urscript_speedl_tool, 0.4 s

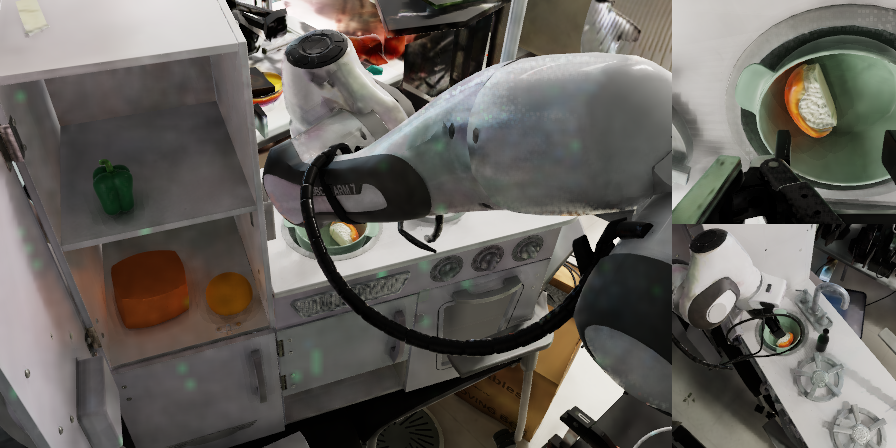R -1 610 711, 6 95 32, -96 14 -23, 58. Camera 737, 0 67 74, 100 0 0

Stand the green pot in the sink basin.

speedl(in_tool([0.005, -0.007, 0.052, -0.15, -0.06, -0.50]), a=5)
rq_move(88)
